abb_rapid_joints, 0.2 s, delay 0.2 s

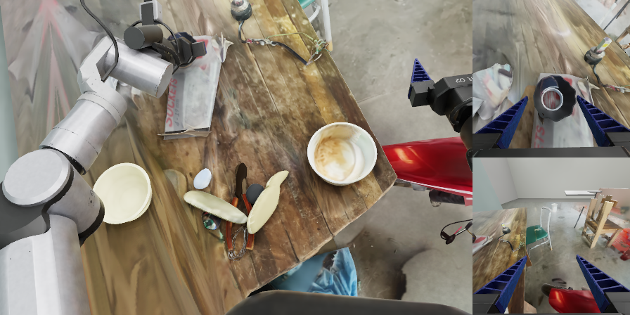R joints -25 -15 -9 -128 -16 71 -87, 542 -230 191, 96 12 -27, 13 -99 1, 103. L joints -81 48 -74 -42 71 36 56, 702 311 62, 74 5 -67, 11 -99 4, 102. Camera 144 -2 714, 38 20 -90, 8 -98 -18
T_ROB_R: MoveAbsJ [-24.7,-15.4,-9.0,-128.5,-16.3,70.6,-86.7], vmax, fine, tool0;
T_ROB_R: g_MoveTo 103.4;
T_ROB_L: MoveAbsJ [-81.3,47.8,-74.0,-42.1,71.0,36.1,56.2], vmax, fine, tool0;
T_ROB_L: g_MoveTo 102.0;

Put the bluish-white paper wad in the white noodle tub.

T_ROB_L: MoveAbsJ [-81.6,47.8,-74.0,-42.3,71.0,36.3,56.1], vmax, fine, tool0;
T_ROB_L: g_MoveTo 103.0;
